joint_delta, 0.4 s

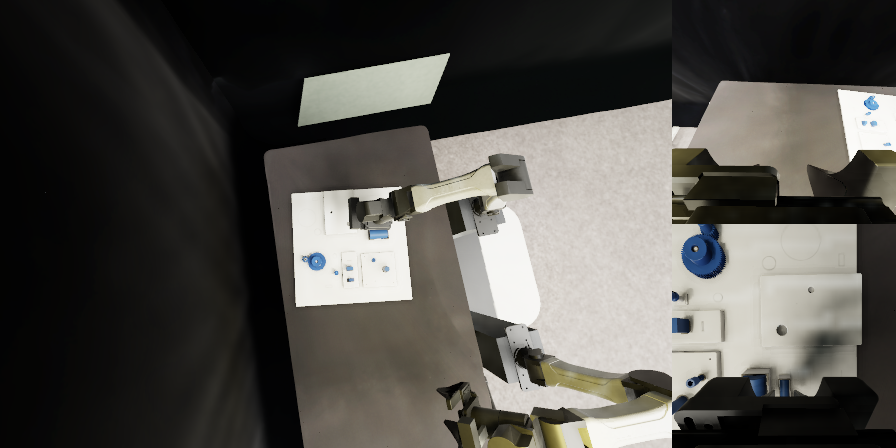R joints -3 105 71 -37 1 6, 360 -270 31, 31 -4 -95, -16 -99 -1, 29. L joints -1 71 71 -42 0 -1, 332 244 223, 74 -2 -67, -1 -100 2, 73. Camera 520 -124 1058, -2 -16 -99, -98 20 -1

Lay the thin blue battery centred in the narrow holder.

R500470530460499500497
